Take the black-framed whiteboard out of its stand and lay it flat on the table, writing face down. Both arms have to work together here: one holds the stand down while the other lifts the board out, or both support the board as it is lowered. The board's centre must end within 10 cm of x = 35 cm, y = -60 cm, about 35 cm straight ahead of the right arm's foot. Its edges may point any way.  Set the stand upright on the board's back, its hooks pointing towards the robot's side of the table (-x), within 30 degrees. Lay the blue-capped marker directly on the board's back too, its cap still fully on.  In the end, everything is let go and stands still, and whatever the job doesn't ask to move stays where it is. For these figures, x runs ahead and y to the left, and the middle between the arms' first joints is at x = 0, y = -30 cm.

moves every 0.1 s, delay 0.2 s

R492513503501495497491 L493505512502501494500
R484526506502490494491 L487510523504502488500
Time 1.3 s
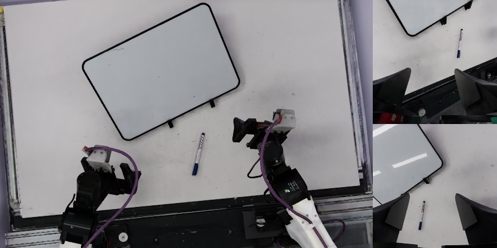C587 R546830271483553583592538495093 L455837236538568562591459489093

R474544511503483489479 L479515540507503480491
R464550516506478487485 L479514552512507474491
R457548520509474487475 L481510560517511470487
R454544524512472487485 L482504563522513468493
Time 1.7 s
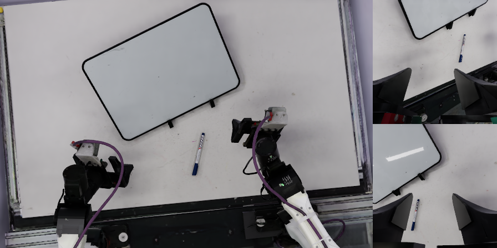C587 R543845271480559578596528503071 L447845244543565563585447497084

R455536526514473489478 L481498565526514467490
R457530525515474491488 L479493566529513468494
R465516522514479495488 L479489561528512470491
R471506519513484497500 L478483558528510473495
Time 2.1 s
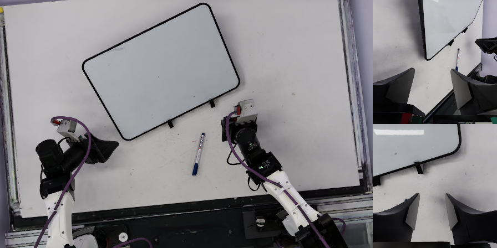C587 R533865275470563572595513528045 L439857261562544565563422492073

R479494515512489500500 L481472548527508481495
R484489512510493501500 L484468536525507487500
R488487509508495502500 L490467521520507493500
R491489507506497502500 L493471512515506497500
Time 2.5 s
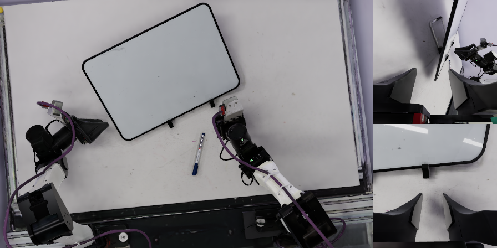C587 R528869278465559572592507539041 L433860275572516567540411479067

R492490505505497502500 L494476506511505500500
R492491505504498502500 L494482504508503500500
R493493504504498502500 L494486503506502500500
R495495503503499501500 L494487503506502501500
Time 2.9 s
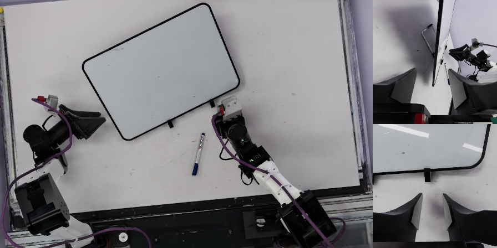C587 R527868279463557573591507541041 L433857277574511566538412472067

R497496502 L495490503505502501500
L497494502503501501500
L499497500
hold
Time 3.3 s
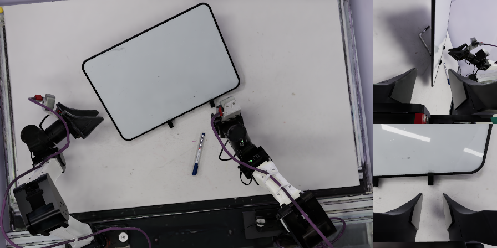C587 R526867280461555574590507542041 L431854278575508566538413467067

hold
hold
R497505505 L507500506501503499492
R493510509 L515501512502507498492
R489515515 L524501519503511496484
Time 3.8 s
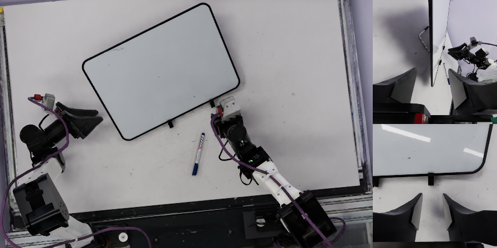C587 R526867280461555574590507542041 L431853277575507565537414466065

R485513521 L532505521502514495489
R484505524503500502494 L536505518501514494483
R485501524504500503494 L533502516501512495490
R488497520504500503493 L529499515501510496485
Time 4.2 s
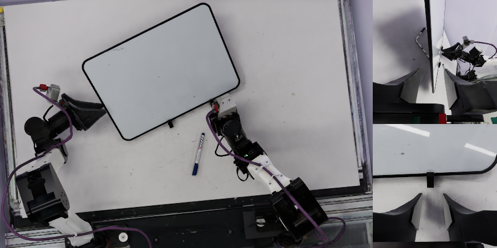C587 R523875283463559572591506542040 L438854284582502557530414460046

R491496516503500503500 L527498514501508496491
R495495511502500502500 L521500510500506497491
R497495508 L517503507499504497500
R499495507 L511505503498503498500
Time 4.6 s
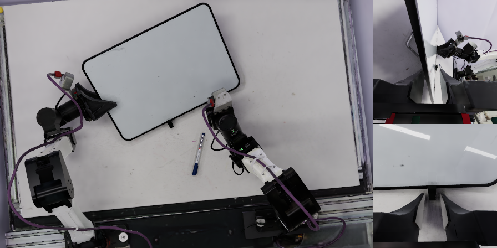C587 R521876287462557573590506542033 L445852289588498548524414454031

R499495507 L508505503
R499495507 L506505502
R499495507 L506506502
R499496505501500501468 L506507502498500499472
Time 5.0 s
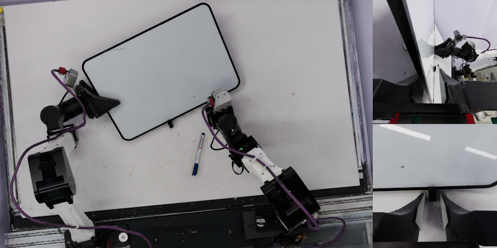C587 R521876287462557573590506542033 L447852289589497546522414453029

R500498502501500500468 L506507502498500499472
R501500501500500500480 L504506502498499499483
R501500500500500500488 L503502501
R501500500500500500488 L503501501
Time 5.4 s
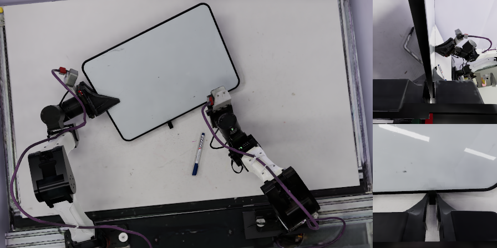C587 R520875288461556573590507543013 L447853289589497546521413455003

R501500500500500500488 L503501501
R501501500 L503500501
R500503500 L502500502
R500504500 L499495506
R500505500 L496491510
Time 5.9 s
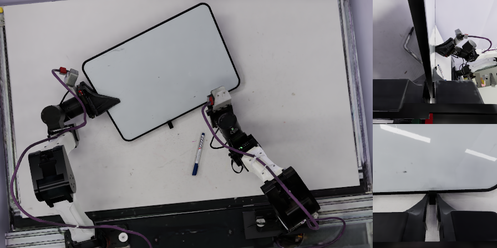C587 R520875288461556573590507543013 L447853289589497546521413455003

R500504500 L494483513
R500504499 L492476514
R501505498 L491466512
R501505497 L491456511
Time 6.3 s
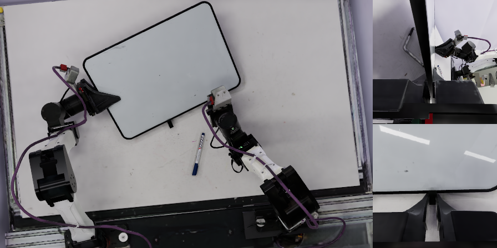C587 R520875289461554574590507543013 L447852292589498545521413455003

R501505497 L491447509
R502506496 L491439508
R502506496 L492438507504499500498
R502505496 L493444504506500501498
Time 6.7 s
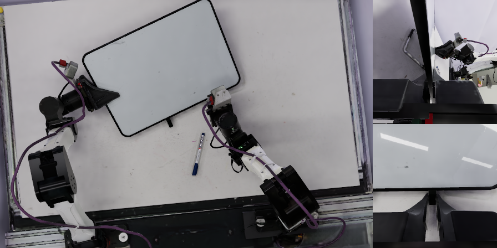C587 R520875289460554574590507543013 L446848294589499546520411460003

R502505496 L494457502506500501498
R503505497 L494466499505500501498
R503505497 L494469499506500501498
R502505497 L494469499507500502498
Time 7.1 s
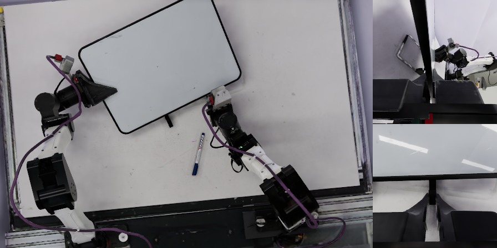C587 R520875289460554574590507543013 L446842296589499546519410461003

R501504496 L495469499508500502498
R502504496 L495469499509500502498
R502504497 L494468499510500503498
R503504497 L495469499510500503498
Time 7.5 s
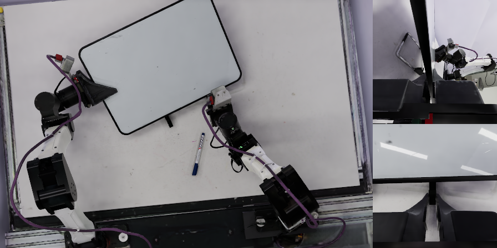C587 R520875289460554574590507543013 L446841296589499546519409462003

R502504497 L495474499508500502498
R502504497 L496485499506499502498
R502504497 L495499500
R502504497 L496507501
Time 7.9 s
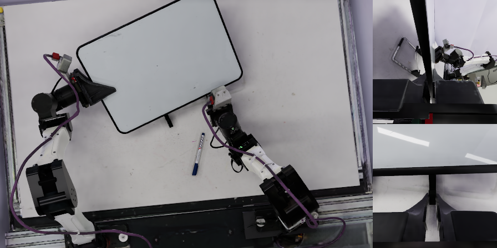C587 R520875289460554574590508542013 L446832295590497544520413454003

R502503498 L496508502
R502503498 L498508502
R502503498 L500508501
R501503498 L501507501
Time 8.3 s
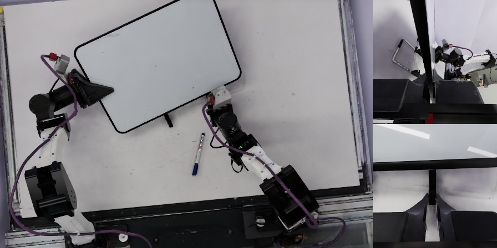C587 R520875289461554574590508542013 L445832295589497545521414453003

R501503497 L501507501497499499498
R501503498 L501507501497499499498
R502503498 L501507501497499499498
R502503498 L501507500497500499498
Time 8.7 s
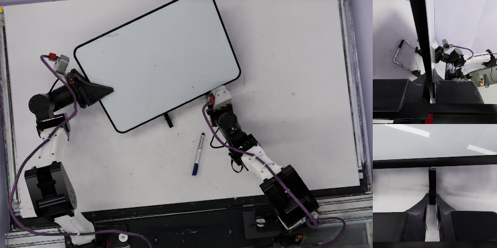C587 R520875289461554574590508542013 L445832295589497545521415453003

R502502498 L501507500497500499498
R501503498 L501506500
R501502498 L501505500
R501502498 L501503499
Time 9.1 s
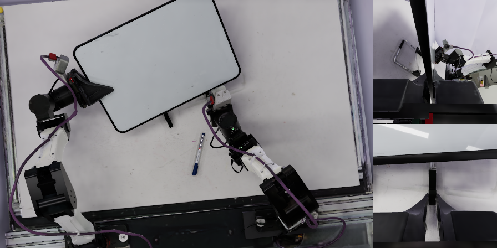C587 R520875289461554574590508542013 L445833295589497546521414454003

R502502498
R502502499
R501502499
R501502499
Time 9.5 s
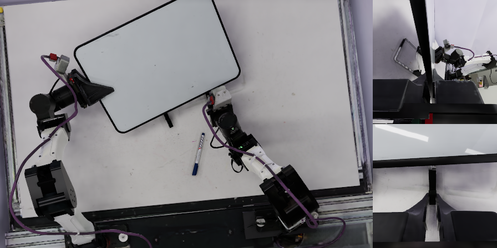C587 R520875289461554574590508542013 L445834295589497546521413455003

R500498499500500499522 L501489500
R501494499500500499522 L501479499501500500498
R502489497501500500521 L500459499505498503498
R504484495 L500437498511497506498
R506476487501503502500 L499414496523494512498
R507468482500504503500 L498399495534493518498
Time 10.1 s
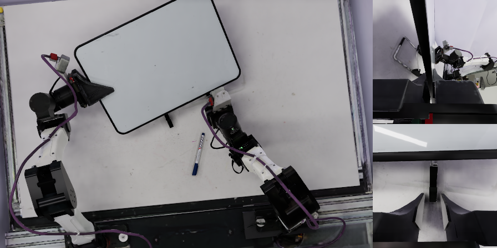C587 R521876286461558572589505544034 L445832295588499547521411460003

R502462477496508503505 L497401494544493525498
R494456477494513504505 L496411494548493529498
R483454478489520504505 L495434492552494533498
R477454480484527503500 L495453492555495536498
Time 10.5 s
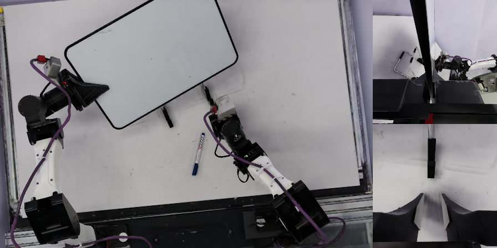C587 R526875274467569565590503543039 L445806293585498553539433436003

R473454482481532503500 L495470491559496540498
R476459477478535501500 L495478491563497543498
R480470471475537499500 L496487489565498545498
R483477466472537497500 L497491489567499546498
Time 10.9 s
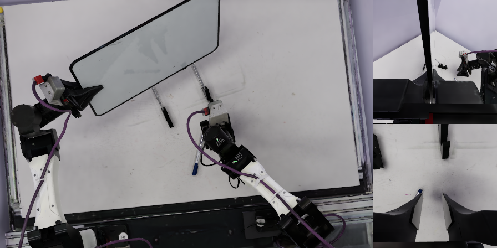C587 R520865264481583552597506525040 L443798291582500557556484419003

R483481467475535497506 L497501490567500547498
R481482469479532499506 L498508491568501547498
R480490474486526502500 L499513492569502547498
R478496480492520504500 L500513493571503547498
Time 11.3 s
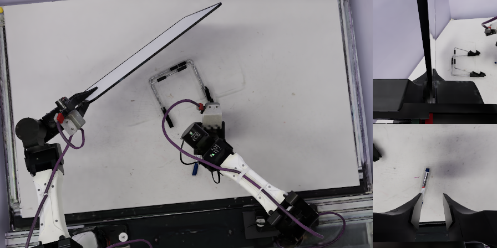C587 R517863252504596527600497496046 L441807288580504560552544427003

R476498491499515507500 L501505494570503546498
R474497501503511509500 L501498496570504544498
R473494509506508510500 L502487499561504537498
R475493512507507510500 L503483500552505530498
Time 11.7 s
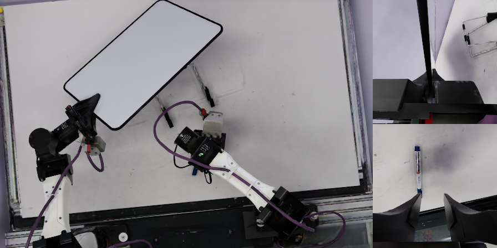C587 R517865243511598514598491485046 L440823285579507561526586456003

R476493513507506509500 L504477500539504521498
R477493513507505509500 L504472499531504515498
R477493513507505509500 L505471498524504511498
R477492513507505509500 L505474498520504508498
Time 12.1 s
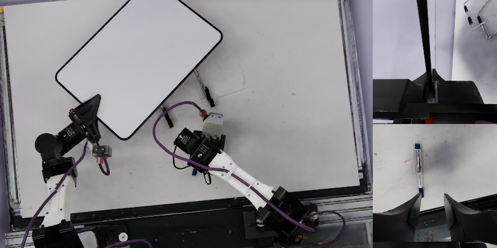C587 R517865243511598514598491483046 L439825286579505561507598483003

R478492513507504509500 L506477497516504507498
R481492513506503508500 L506478497515504506498
R484493512505502507500 L505480497513504505498
R490494509504501504500 L505482497511503504498
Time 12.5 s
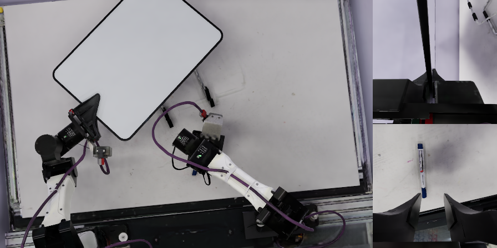C587 R514865244508598516598495480046 L439823286579504561503599489003

R495497504502500502500 L504485498508503502498
R499498502 L503489499505502501498
L501492500
L499496501
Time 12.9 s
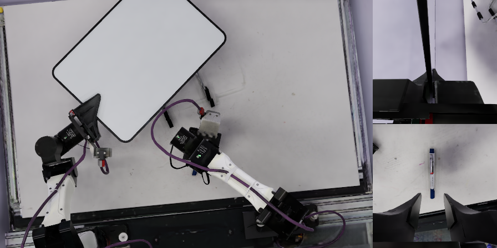C587 R511864246504598519598500478046 L441820285581502559500600498003

R502500500 L498498502
R502500499 L498498502
R502500499 L498498502
R502500499 L498498502
R502500499 L498498502
R502500499 L498498502
R502500499 L499498502
R502500499 L499498501
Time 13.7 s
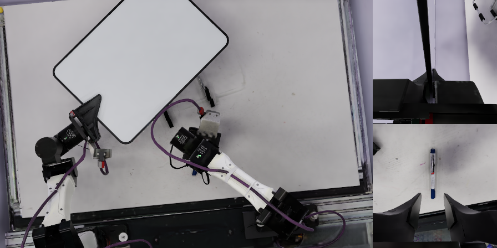C587 R511863246504598519598500478046 L441819285581501558500600499003

R502500499
R502500499
R502500499
hold
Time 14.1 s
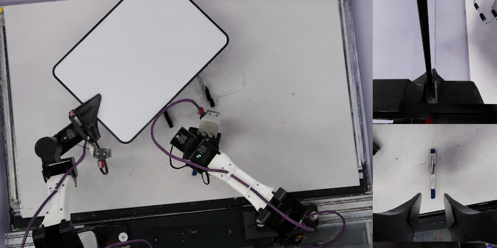C587 R511863246504598519598500479046 L441819285581501558500600498003

hold
hold
hold
hold
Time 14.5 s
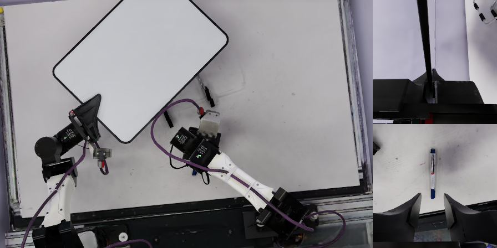C587 R511863246504598519598500479046 L441819285581501558500600498003

hold
R500509499
R500517499
R501529497
R500538498500502500500
R497539499501502500494
R495537501501502500494
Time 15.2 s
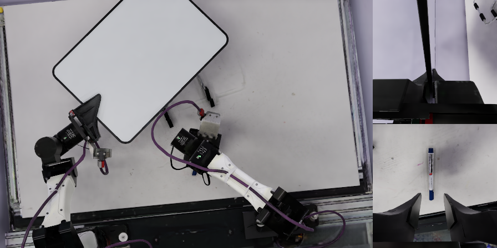C587 R512868244505598519598499480046 L441819285581501559500600498003

R495529503501502501492
R496522503501503501500
R497515503501503501500
R499512502
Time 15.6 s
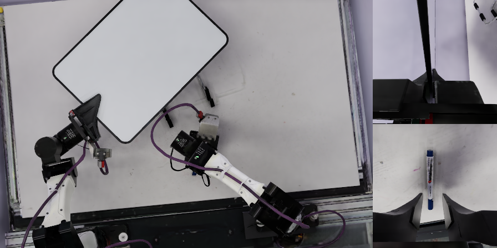C587 R511875244504598519598500480037 L441819285581501559500600498003

R500512501
R501512500
R502511500499503499500
R502510500
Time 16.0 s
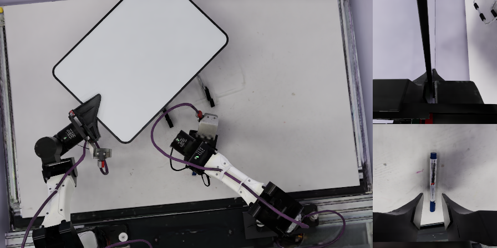C587 R510876245503598520598501480037 L441819285581501559500600498003

R501506500
R500502501
R500501501500501500463
R500501501500501500464
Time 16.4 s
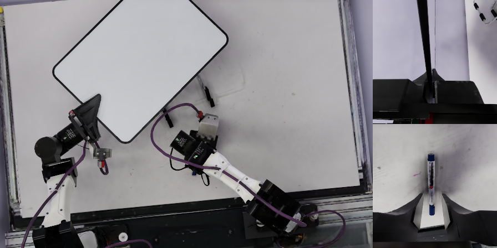C587 R511878245505598519598500478031 L441819285581501559500600498003

R501501501500500500477
R501501500500500500492
R501501500500500500492
R501501500500500500492
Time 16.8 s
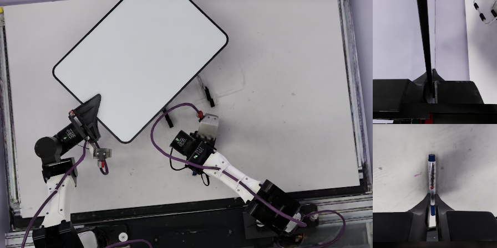C587 R511878244505598519598499478009 L441819285581501559500600498003

R501488500
R501476500
R501464500
R500452501
R497451503
R497456502502500503492
R500468500
R500475500
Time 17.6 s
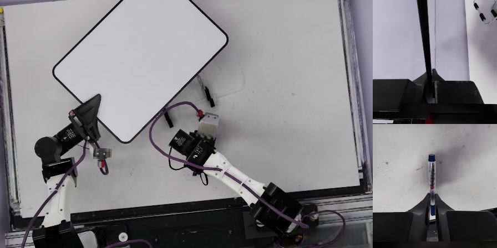C587 R510870245505598519598499478009 L441819285581501559500600498003

R499478501
R496478503502500503492
R496479503502500503492
R495479503502500503492
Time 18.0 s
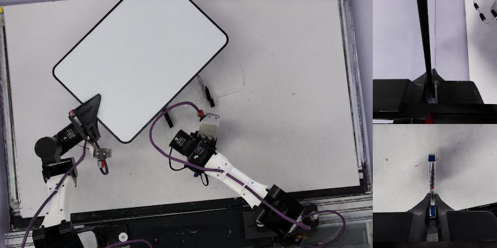C587 R511869244507598518597497478009 L441819285581501559500600498003

R495479504502500503492
R495480504502500503492
R496482503502500503492
R499488501
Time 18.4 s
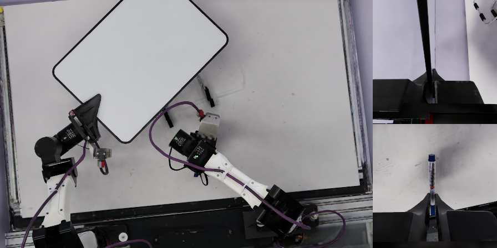C587 R511867245506598518598498478009 L441819285581501559500600498003

R500494499
hold
hold
R499502501
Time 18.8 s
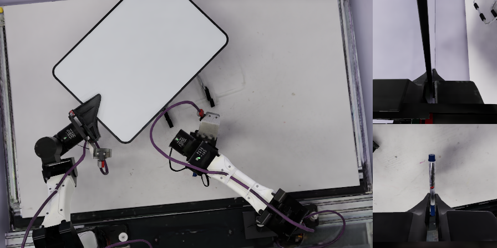C587 R511863245505598520598500478009 L441819285581501559500600498003

R499502501
R499502501
R499502500
R499502500
R499502500
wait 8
R517496502501499500492
R533490505503498500492
R555482506505495500492 L506501498
R571473509507494500492 L512502496500499500498
R577469511509492500492 L528505489500497501498
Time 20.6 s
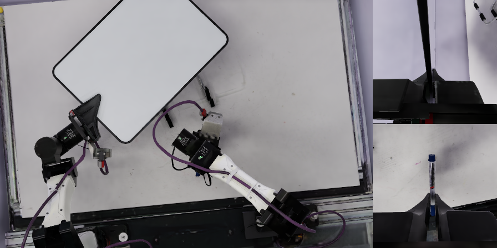C587 R517863245506598519597499477009 L441819285581501559500600498003

R579471511509490499492 L543509482499496501498
R581476509508488497492 L557516474498495501498
R581479507507487496492 L562522473497493501498
R580479504506486495492 L560526475496490502498
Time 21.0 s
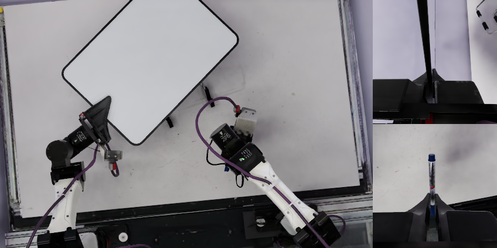C587 R541852251502596529598504479009 L454817281581500558500600500003

R578480502504485496492 L556527478496487502498
R576481500503483496492 L551525481498484503498
R574482499503482497492 L549522482499483503498
R570481500503481498492 L547519483501482503498
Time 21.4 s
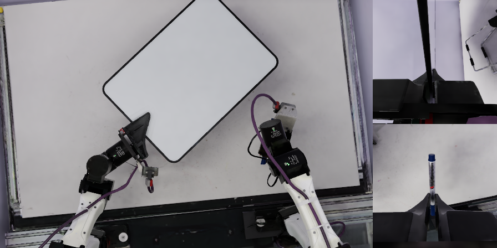C587 R568843255505592538598503481009 L480823270582503557499600496003

R567478504505480499492 L547519485501482502498
R562474509507480500492 L547523487501483502498
R557474512508480500492 L547520489503483501498
R539482510506481500492 L547512491506484498498
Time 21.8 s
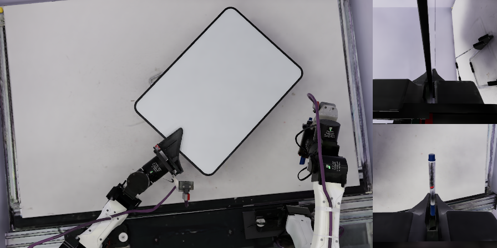C587 R594837255507591540599500485009 L502832260578512561492599491003

R525488508505483501492 L548504492508485494498
R507493506505485501492 L548503491508486491498
R498494506504488502492 L549507489507487491498
R495496505504491502492 L549512487506487491498
